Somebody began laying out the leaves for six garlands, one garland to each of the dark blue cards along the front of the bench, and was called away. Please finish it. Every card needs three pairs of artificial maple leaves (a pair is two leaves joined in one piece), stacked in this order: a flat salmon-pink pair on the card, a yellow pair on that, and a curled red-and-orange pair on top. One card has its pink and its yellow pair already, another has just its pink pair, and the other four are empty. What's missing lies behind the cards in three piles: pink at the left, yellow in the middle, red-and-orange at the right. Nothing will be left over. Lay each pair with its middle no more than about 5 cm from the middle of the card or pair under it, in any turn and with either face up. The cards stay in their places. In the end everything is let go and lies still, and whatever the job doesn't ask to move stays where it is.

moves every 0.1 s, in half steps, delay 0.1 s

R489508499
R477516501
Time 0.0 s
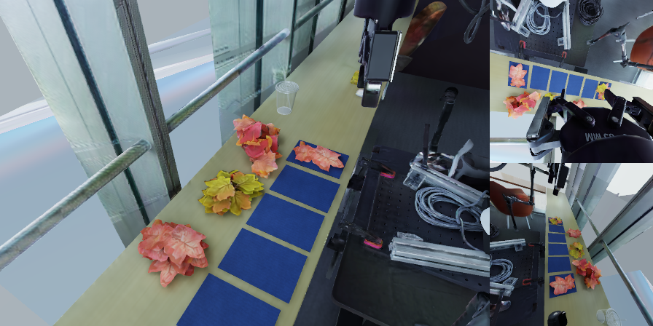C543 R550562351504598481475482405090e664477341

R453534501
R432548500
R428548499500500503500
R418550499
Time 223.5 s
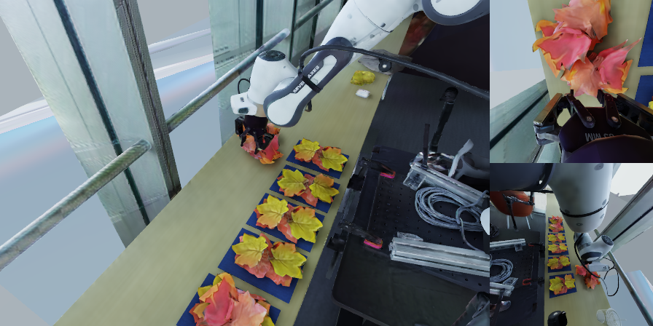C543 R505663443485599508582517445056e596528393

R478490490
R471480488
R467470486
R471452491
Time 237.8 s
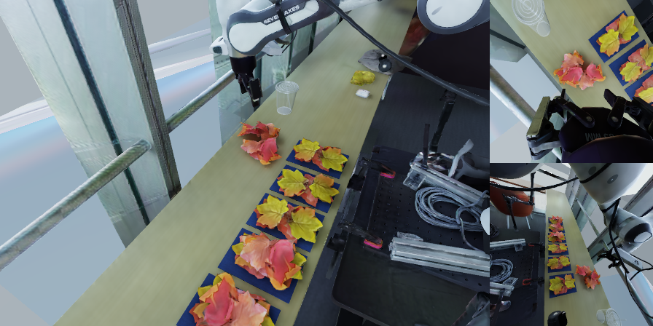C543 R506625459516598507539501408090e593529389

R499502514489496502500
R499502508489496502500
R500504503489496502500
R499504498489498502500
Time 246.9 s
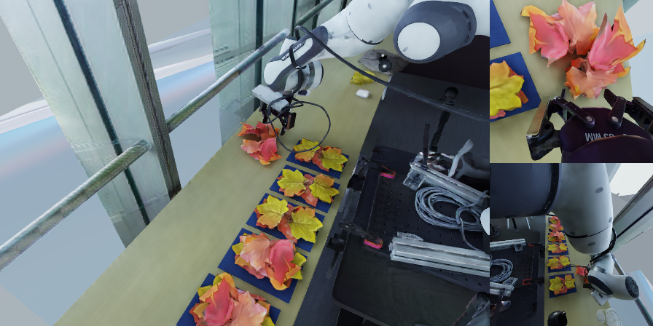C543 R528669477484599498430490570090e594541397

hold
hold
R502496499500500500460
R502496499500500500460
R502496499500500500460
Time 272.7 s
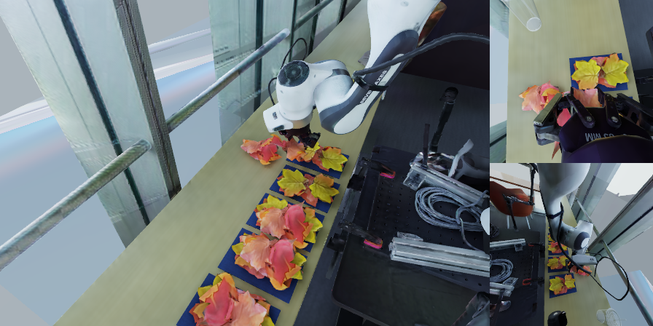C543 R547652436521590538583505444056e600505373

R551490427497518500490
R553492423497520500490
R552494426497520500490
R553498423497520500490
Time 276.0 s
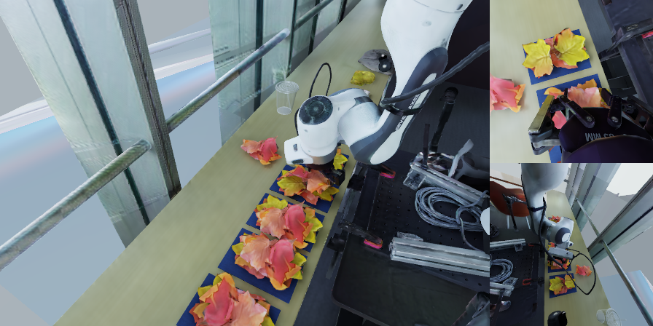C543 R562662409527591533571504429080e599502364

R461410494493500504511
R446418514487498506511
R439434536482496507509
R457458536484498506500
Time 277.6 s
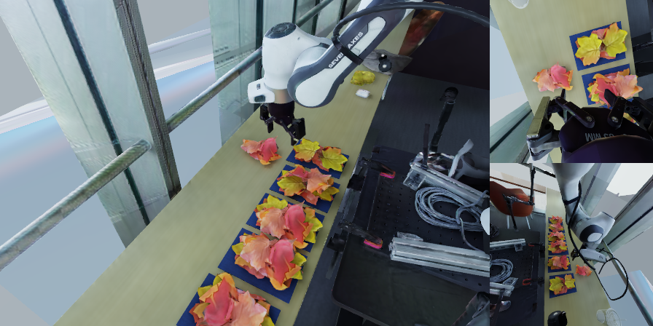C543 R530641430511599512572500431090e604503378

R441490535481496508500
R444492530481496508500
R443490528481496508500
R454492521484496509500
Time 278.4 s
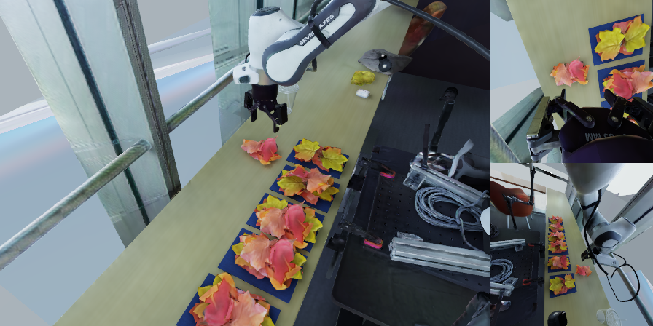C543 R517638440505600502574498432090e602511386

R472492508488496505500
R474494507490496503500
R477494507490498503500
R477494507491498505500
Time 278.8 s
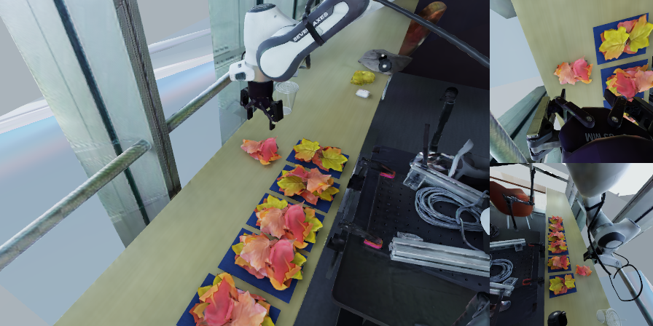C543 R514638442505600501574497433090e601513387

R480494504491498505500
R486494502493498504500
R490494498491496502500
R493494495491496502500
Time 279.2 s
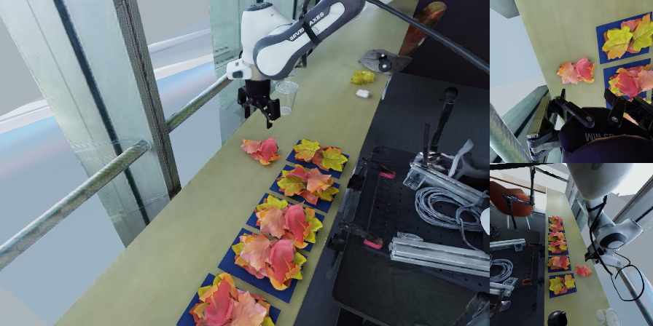C543 R512637444504600501574498433090e600515388

R493494495491496502500
R495496494493498504500
R495496497494498502500
R497498497
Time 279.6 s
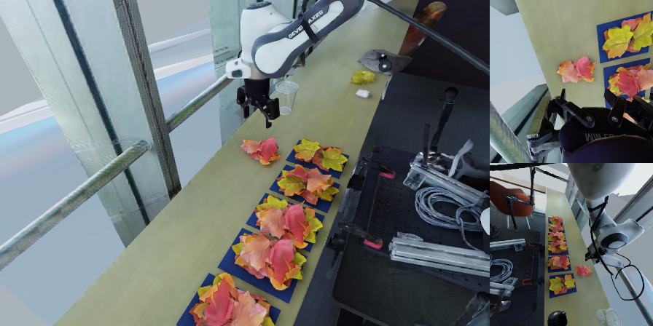C543 R512637443503600499575497433090e601515389

hold
hold
hold
hold
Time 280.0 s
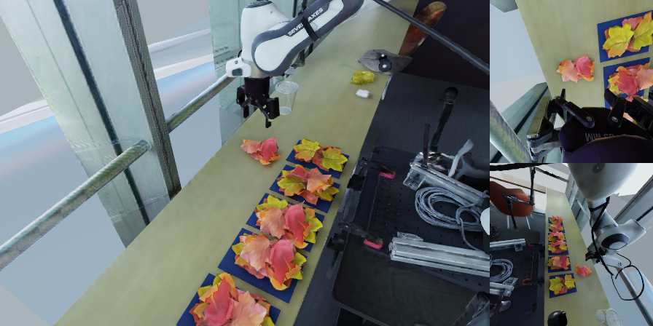C543 R511637443503600497575496434090e601516389

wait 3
R494508505
R488516508
R473540515
R462564520
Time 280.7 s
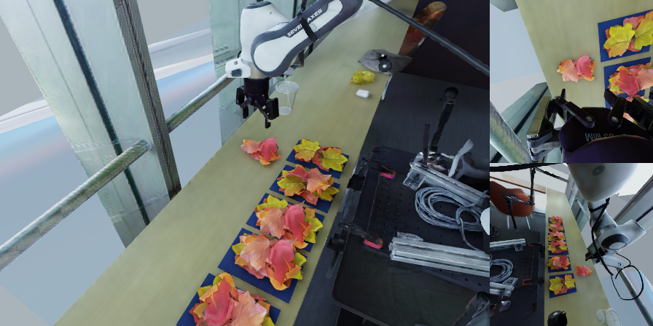C543 R511638443503600497575496434090e600517390

R465558517
R466572516499500498500
R467580517
R472568516
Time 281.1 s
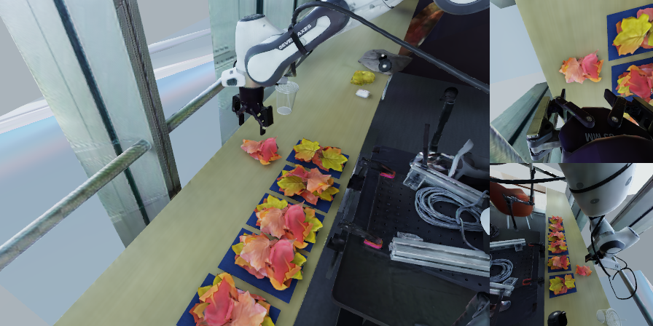C543 R507646445503600496575495434090e597525392

R478568514
R485566510
R488548508
R490544506
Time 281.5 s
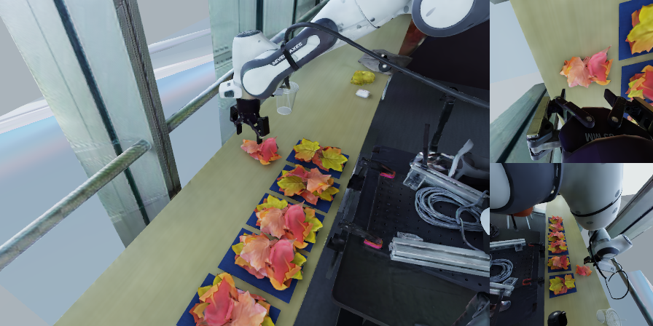C543 R505657445503600494574493433090e594534394

R489540509506498500500
R489530509506498500500
R491530511506498500500
R492528509508498501500
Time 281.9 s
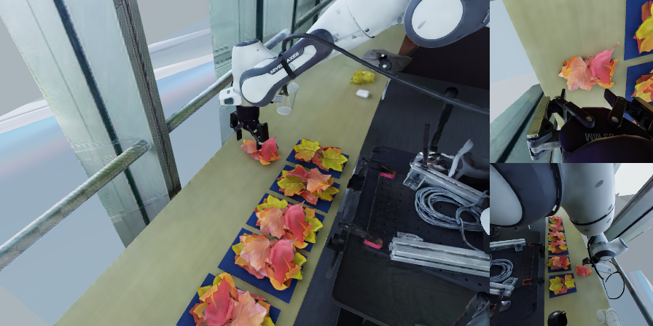C543 R505662445504600493574492433090e593539395

R492526509508496501500
R492524509508496501500
R492522509508496501500
R492520512508498501500
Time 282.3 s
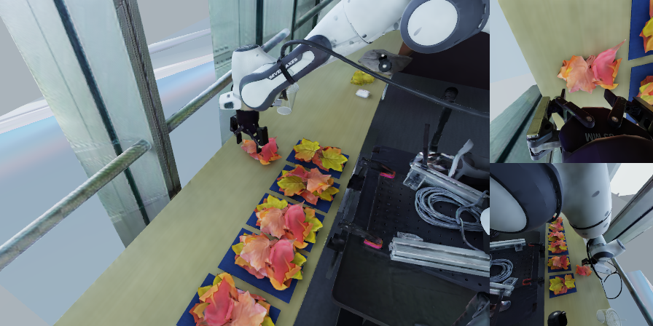C543 R505666445504600492574492433090e593541395

R493518514508498501500
R493518514508498501500
R493514514508498501500
R493510514508498501500
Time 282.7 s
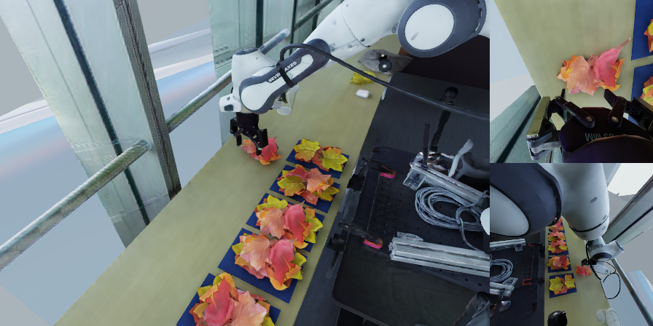C543 R505668445504600492574492433090e592543395

R493508514510496502500
R493504511510496502500
R495504512508496501500
R496504511508498501500
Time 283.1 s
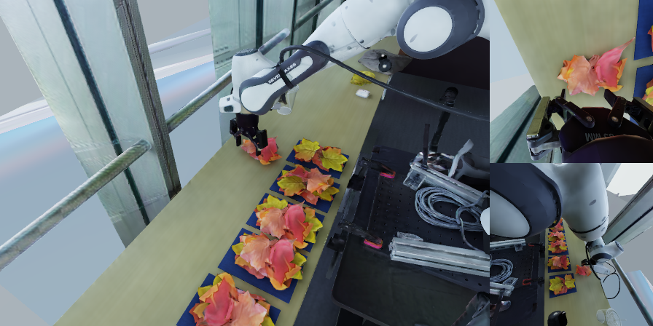C543 R505668445504600493574492433090e592544395

R498504510507498499500
R500504506507498499500
hold
hold
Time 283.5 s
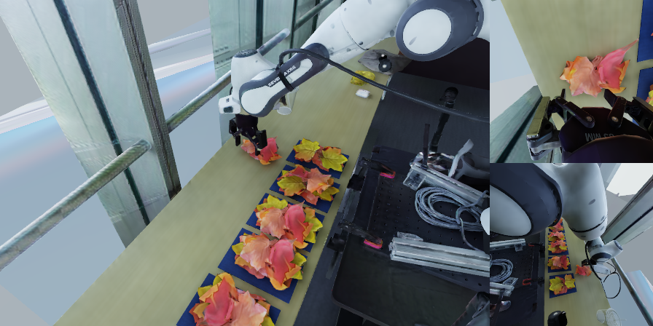C543 R504669446504600496575495434090e591544395

hold
R503498500
R503498500
hold
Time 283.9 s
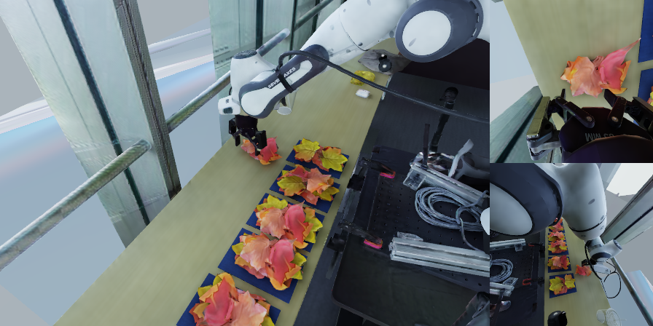C543 R504669446504600497575495434090e591544394

hold
hold
hold
hold
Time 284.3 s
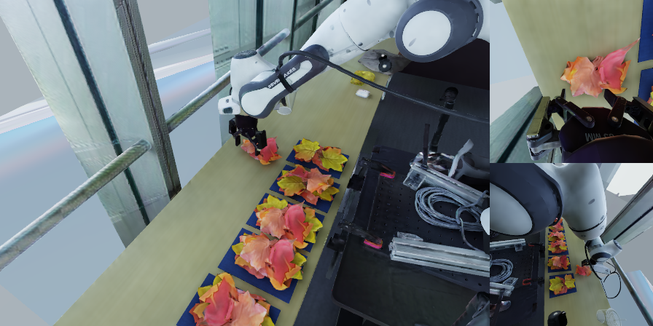C543 R504669446504600497575495434090e591544394

R503498497498500501460
R503498497498500501460
R503498497498500501460
R503498497497500500461
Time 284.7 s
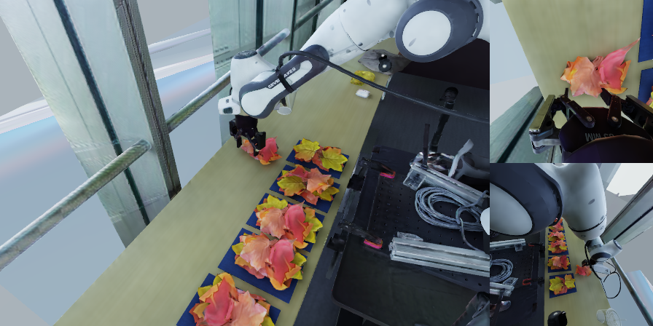C543 R504669446504600497575495434072e591544394

R502496499497500500471
R502496499497500500481
R500496497497500500483
R500496497497500500483
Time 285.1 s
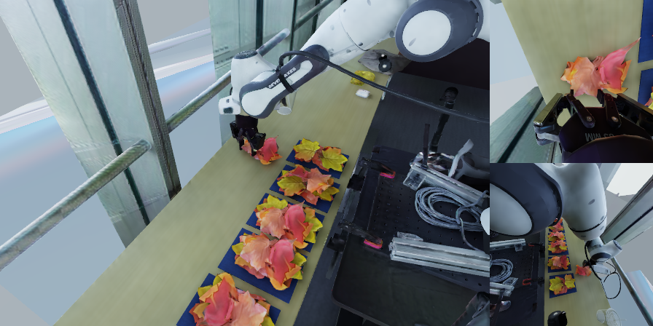C543 R504669447503600497575495434055e591544394

R500496494499500498483
R500498494
R500498494
R502498496
hold
R500490500
R500486500
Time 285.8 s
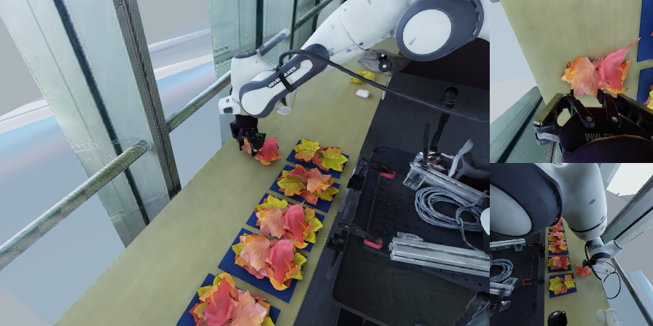C543 R504669446504600496575494434055e591544394

R498468501
R500454500
R504430499
R509414495
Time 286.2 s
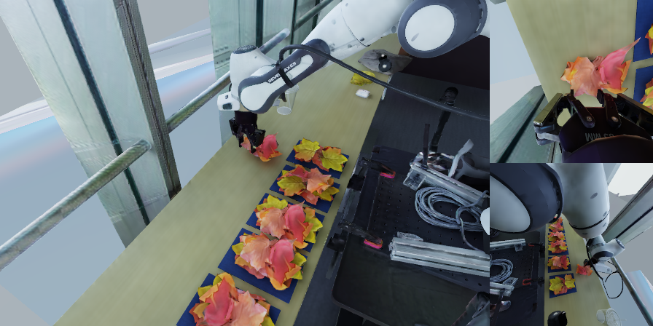C543 R504665447504600496575495434055e592541394

R543412489
R575416483
R578442480
R567464482
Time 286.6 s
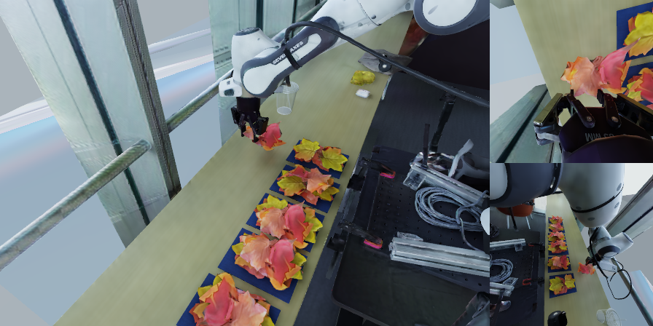C543 R507653446505600497575494434055e595531393

R547484484
R531496487
R522500489501498507490
R515500495501498507490
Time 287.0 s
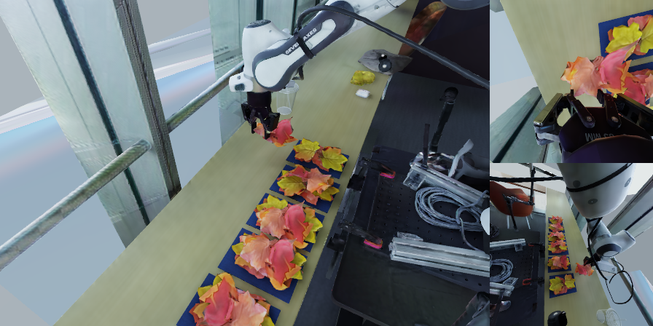C543 R515649444507600496574492433055e599522392

R507500499501498507490
R503498503501498507490
R495498504501498507490
R494500505500498506490
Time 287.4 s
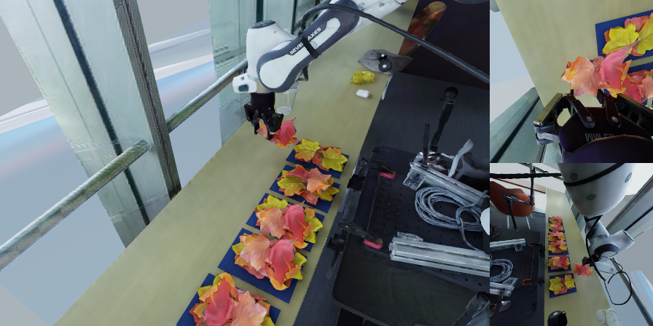C543 R517649443506600496574493433055e600520392

R493500504
R494502505
R495502504
hold
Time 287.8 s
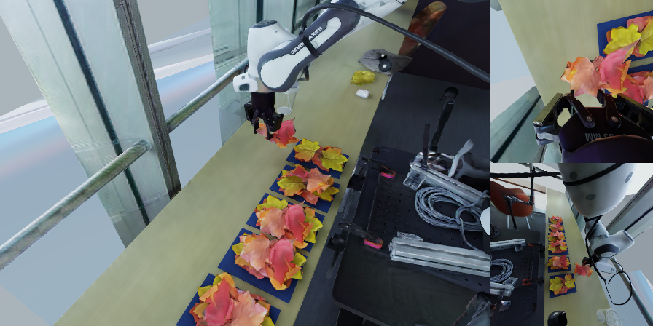C543 R517649444504600496575494434055e600520392

hold
hold
hold
hold
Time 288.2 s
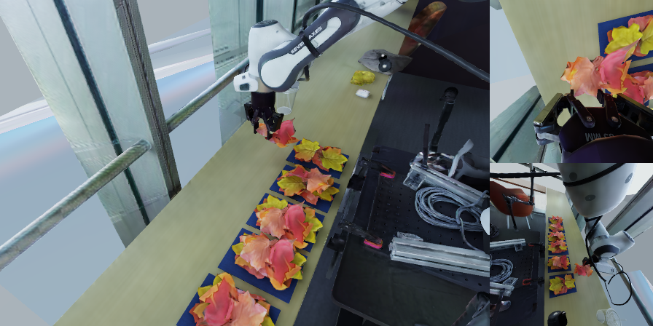C543 R517649444504600496575494434055e601520393

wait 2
R511502498502500499490
R522504495
R552506490510498497490
R578506486516496494490
R575500489515496493490
R587496488518496490490
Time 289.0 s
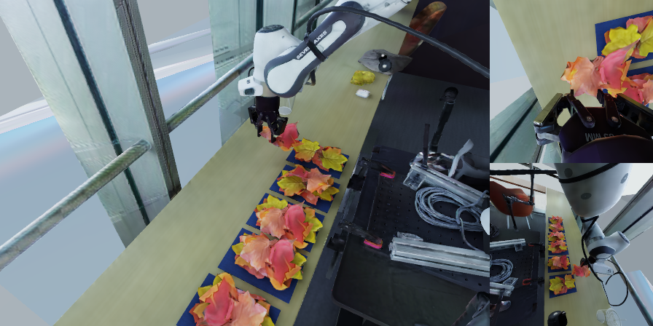C543 R521651442504600498576496435055e602517392

R592494487522496489490
R599496486526494488490
R605502481528494487490
R608504478526494488490
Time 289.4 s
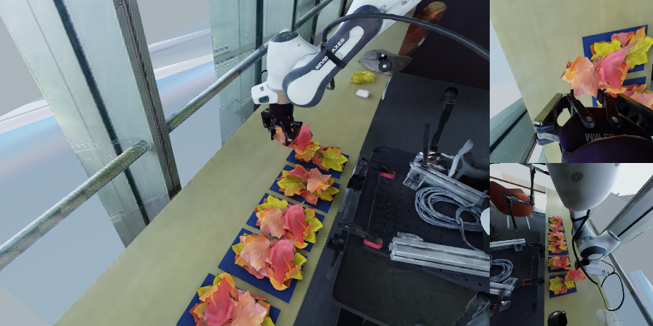C543 R533653441508600506578497438055e604511388

R579498485521498490490
R569498488519498492490
R561498495519498494490
R556502497517498496490
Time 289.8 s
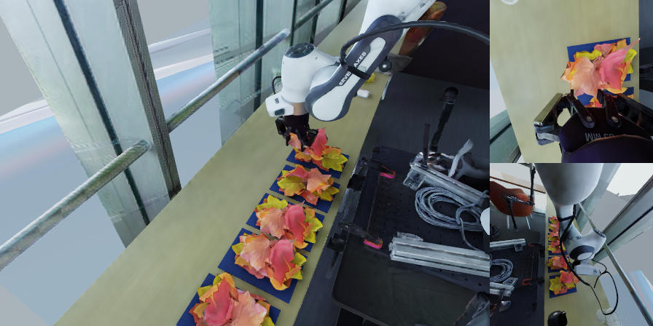C543 R545656437512598514580499440055e604507384

R550506497515500495490
R538508499510500497490
R528508502509500498490
R518508506507500499490
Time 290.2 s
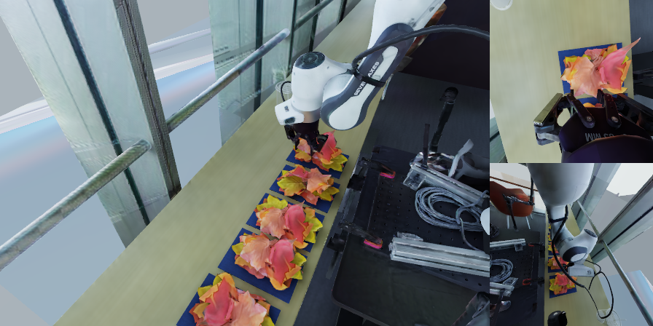C543 R552659435514597518581499441055e604506382

R511508509507502499490
R505510512507502499490
R500510513507502499490
R496512514507500499490
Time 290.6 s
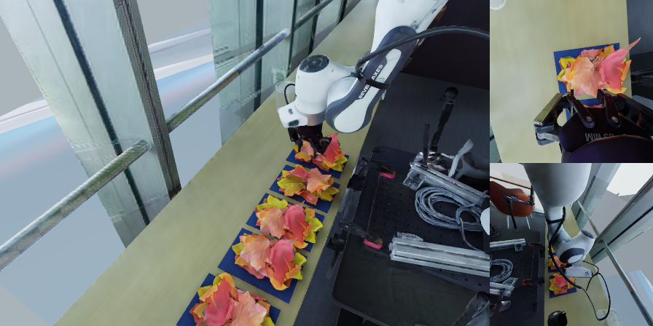C543 R555660435514597518580499440055e604506381

R496514514507500499490
R495516515507500499490
R495516515507500499490
R493512516507500499524
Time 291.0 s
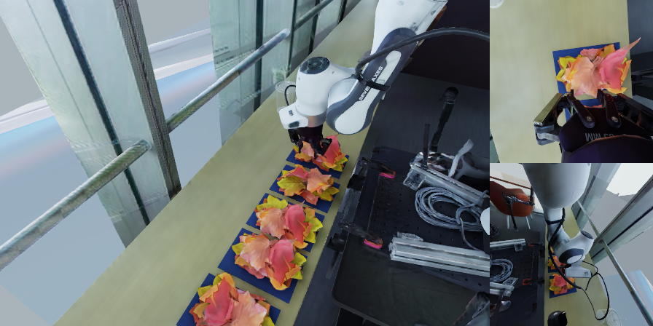C543 R555661434514597518580499441055e604506382

R494510518507500499524
R493506519507500499524
R493506519508500501515
R492506518507500499506
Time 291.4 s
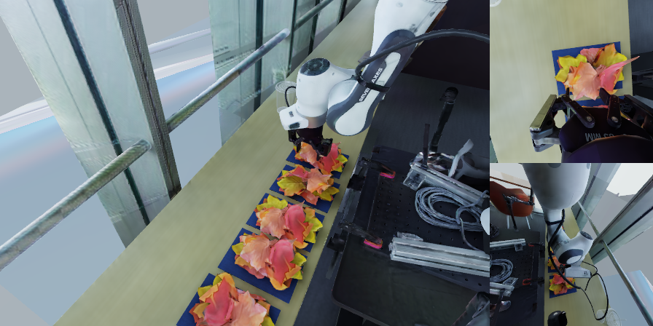C543 R555662434514597518581499441076e603507382

R493506514507502499500
R493506511
R492504509
R494502505
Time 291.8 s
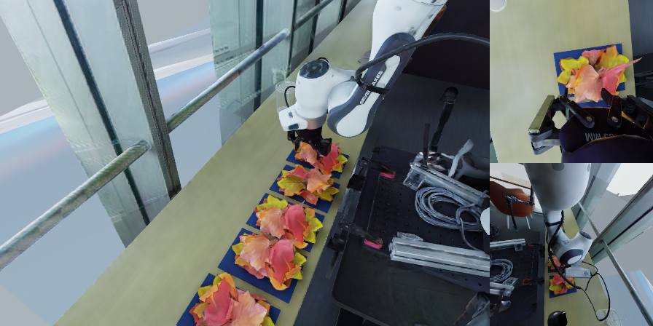C543 R555662436514597521580501440079e602507381

R498502504
hold
hold
R502490499
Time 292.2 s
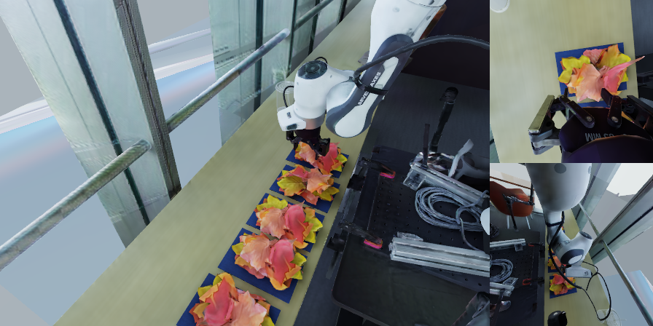C543 R554662436514597521580502440079e602508381

R500480494
R495450488
R493420482
R464400492499500498511
R436390499497500497511
R420402505496500498509
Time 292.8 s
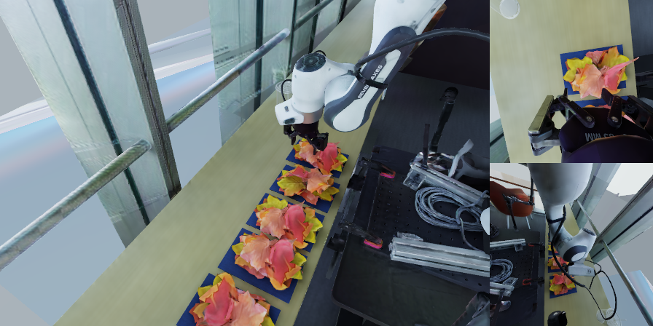C543 R550656438513596523580503440086e603505380

R414420510493498498500
R427442510493498498500
R438458511493498498500
R447470509492498497500
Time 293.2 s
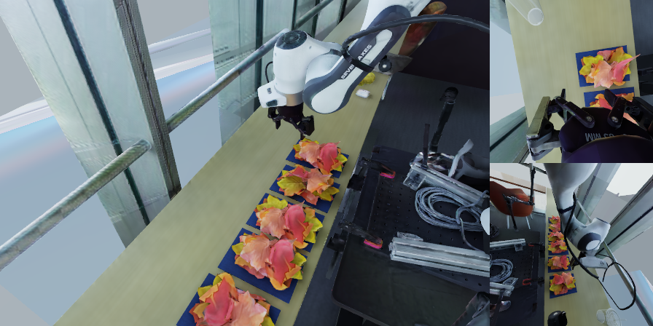C543 R538644441513596524580504440090e604503378

R453480506490498498500
R466488500490500498500
R472492498490500498500
R475492495490498498500
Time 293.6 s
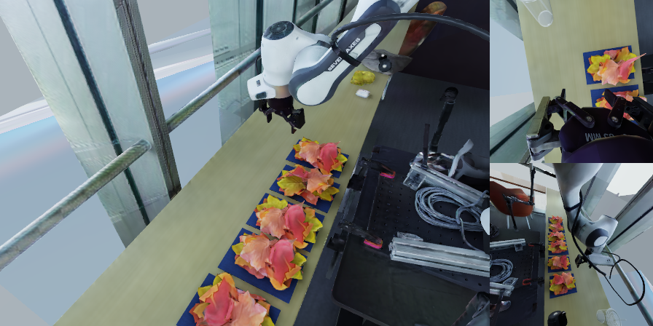C543 R531640443513596525580504440090e603505378

R476490494490498498500
R476488494490498498500
R481490493490498498500
R481490493492498499500
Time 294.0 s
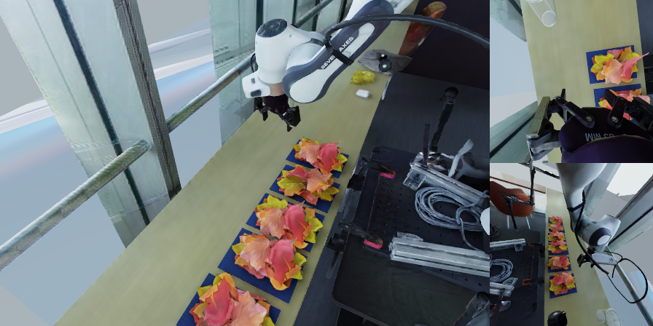C543 R528639445514596525580504440090e602507379

R482490492492498499500
R484492490489498499500
R488492486489498499500
R493494485489500499500
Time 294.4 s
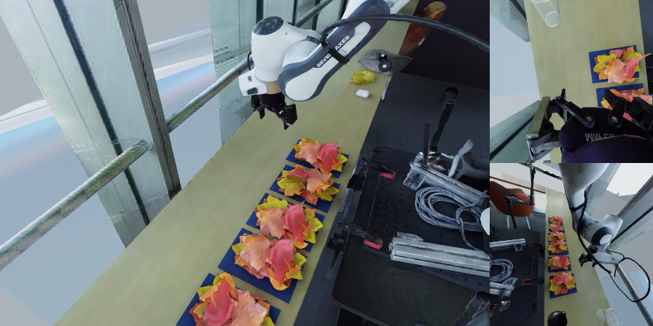C543 R526638446514596525580504440090e601507379

R495496485490500498500
R498498486490498498500
R500498484490498498500
R498496483490498498500
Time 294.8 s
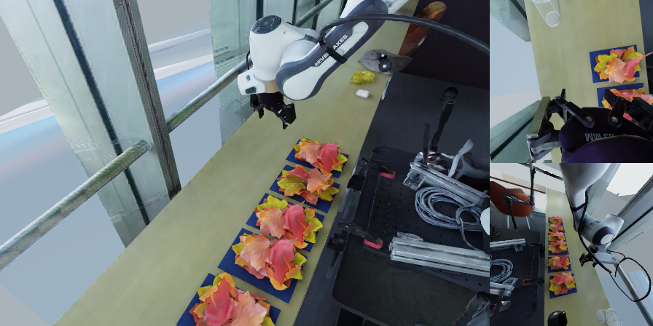C543 R525638446514596525580504440090e601508379

R498496486492498499500
R499496493
R502496496
R503498497
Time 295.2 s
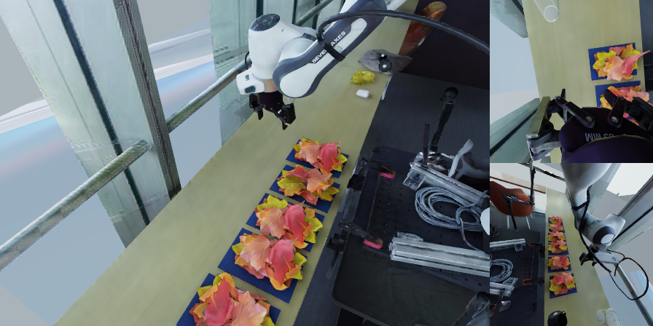C543 R524638444514597521580501441090e601508380

R503498497
hold
hold
hold
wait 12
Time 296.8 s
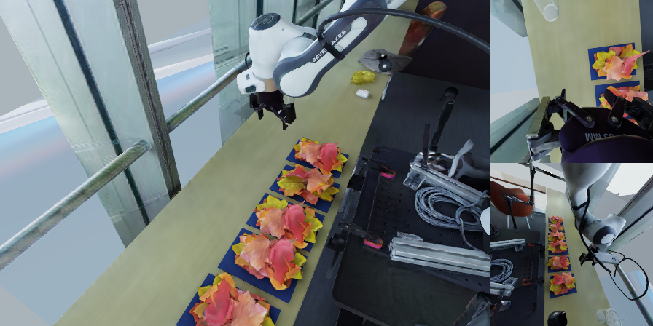C543 R525638444514597521581501441090e601508380

hold
hold
hold
hold
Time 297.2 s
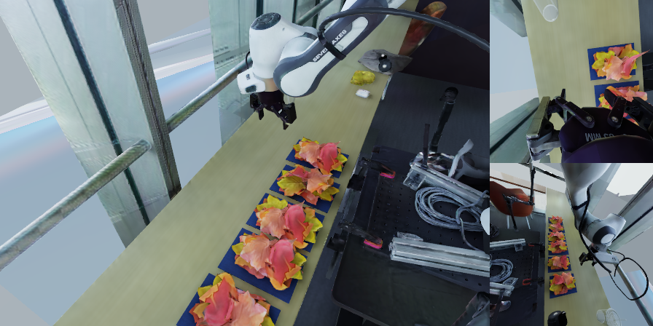C543 R525637444514597521581501441090e601507380

done
